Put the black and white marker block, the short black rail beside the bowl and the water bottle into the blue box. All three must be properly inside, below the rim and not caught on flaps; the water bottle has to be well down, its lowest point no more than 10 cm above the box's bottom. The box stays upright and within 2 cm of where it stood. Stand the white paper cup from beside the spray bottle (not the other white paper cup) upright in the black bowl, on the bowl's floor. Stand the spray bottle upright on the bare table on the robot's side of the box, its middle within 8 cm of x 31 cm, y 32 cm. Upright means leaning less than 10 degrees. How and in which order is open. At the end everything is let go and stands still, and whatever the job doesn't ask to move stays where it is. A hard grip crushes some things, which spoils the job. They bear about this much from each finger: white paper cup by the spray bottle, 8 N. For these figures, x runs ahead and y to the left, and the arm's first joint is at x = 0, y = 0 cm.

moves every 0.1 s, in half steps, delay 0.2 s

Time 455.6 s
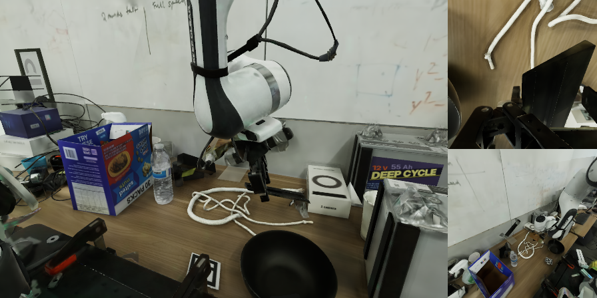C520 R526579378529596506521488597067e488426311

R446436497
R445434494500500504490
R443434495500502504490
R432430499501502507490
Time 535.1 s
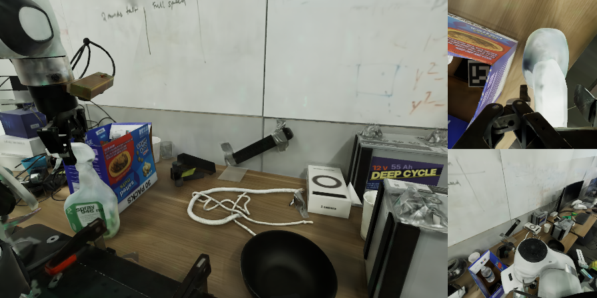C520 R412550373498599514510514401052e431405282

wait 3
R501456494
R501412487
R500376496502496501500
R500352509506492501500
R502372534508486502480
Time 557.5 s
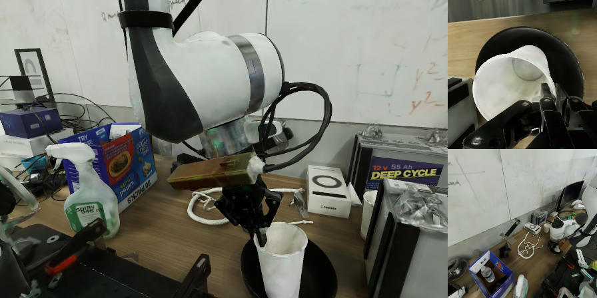C520 R516577329528595483418532547007e478413296

R517524530501494498500
R517518530501492498500
R519514531501492498500
R520510529501492498500
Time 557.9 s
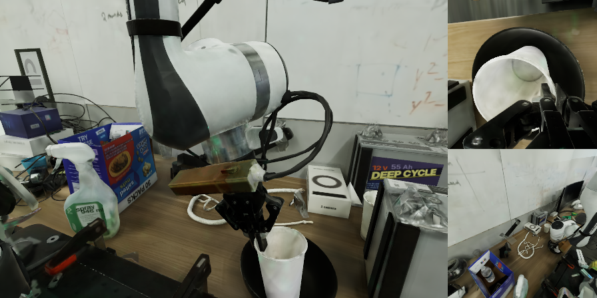C520 R516579329527595483418532548007e480415297

R520506529502494496500
R518504528502494496500
R518504528502492496500
R515504525501494498500
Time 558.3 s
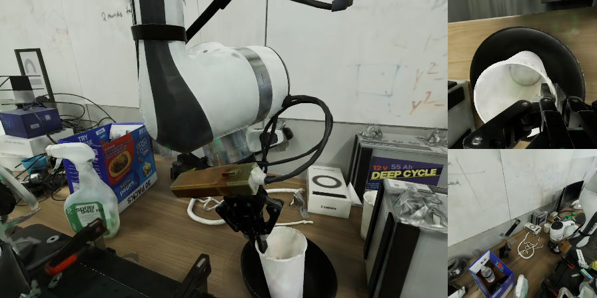C520 R517580330528595484418532547007e481415298

R509504518
R505504509
hold
hold
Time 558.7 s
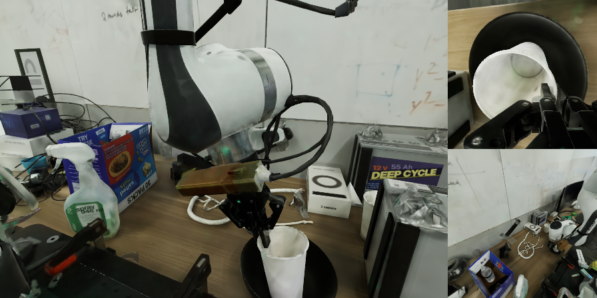C520 R519580333529595485417532546007e482416299

hold
R499496497
R499496497
R500496496
R500496496
R501496494
R501496494
R501496494
R501496494498500499527
R500496496498500499527
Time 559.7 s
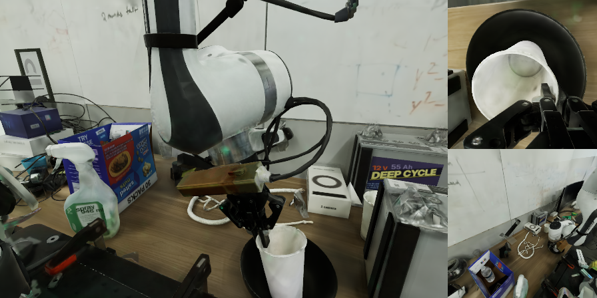C520 R519581333529595485417532545007e482417300

R500496496498500499525
R499496497500500500516
R499496497500500500508
hold
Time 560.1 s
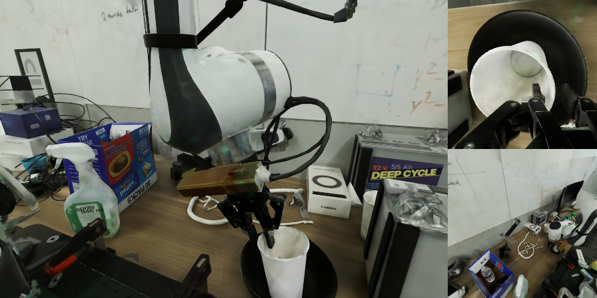C520 R519581333529594484417533545034e482417300

hold
hold
hold
hold
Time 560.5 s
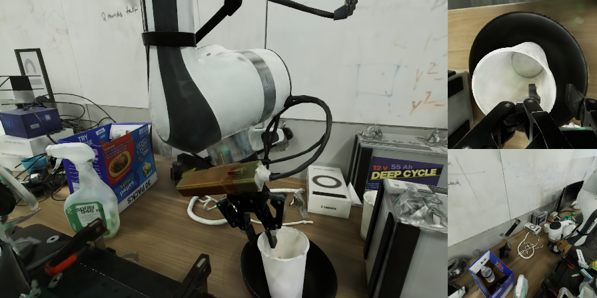C520 R519580333529594484417533545034e482416299

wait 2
R493478506
R484452510
R479428512
R477410511
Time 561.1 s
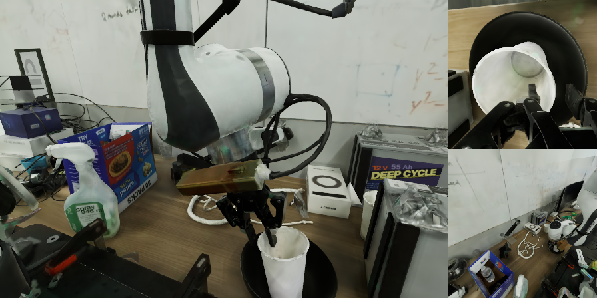C520 R518579333528595484417532545034e479415298

R482388505
R488370497
R495398491
R496430489499498493500
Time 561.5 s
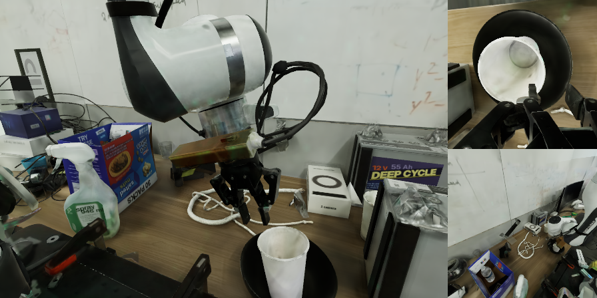C520 R515566336526595484417530546034e466409293

R493466490
R493488497
R494498504
R497498507
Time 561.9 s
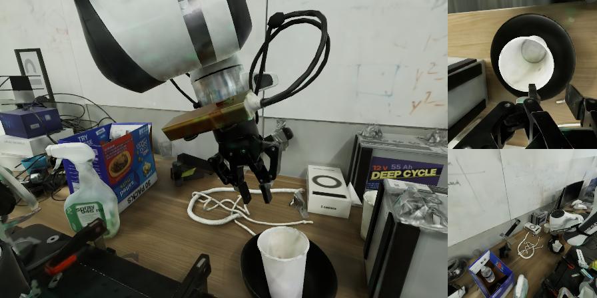C520 R515557334530594484417533545034e454405288

R498498508
R501498507
R504498506
R506498505
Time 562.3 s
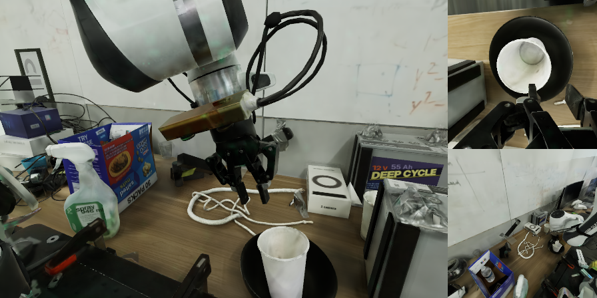C520 R514558334529594484417533545034e453405287

R507498503
R505500503
hold
hold
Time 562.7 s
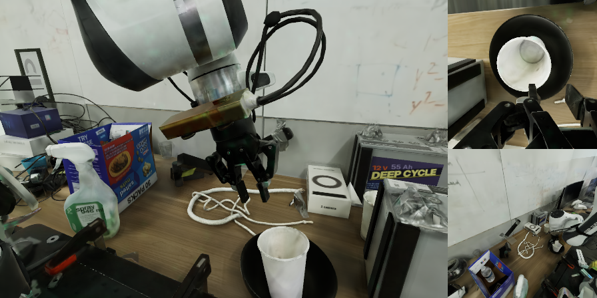C520 R515557335529594484417533545034e453405288

hold
hold
hold
hold
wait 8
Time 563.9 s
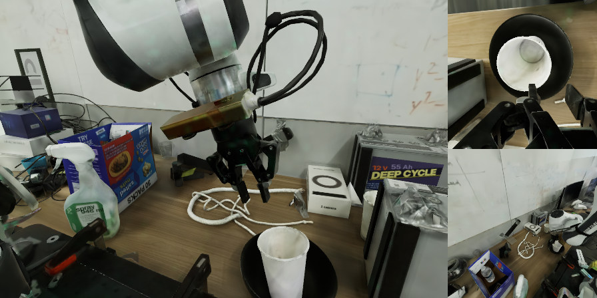C520 R515557335529594484417533545034e454405288

done
